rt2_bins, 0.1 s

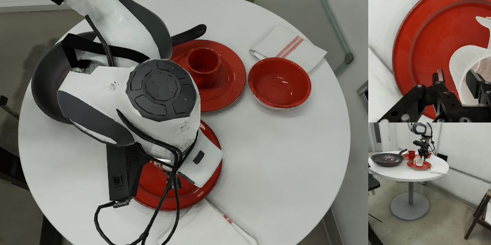R 680 -161 79, -2 9 -100, -9 99 9, 36. Camera 694 -344 640, 4 45 -89, 100 -7 1

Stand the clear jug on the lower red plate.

0 128 128 128 128 128 128 153
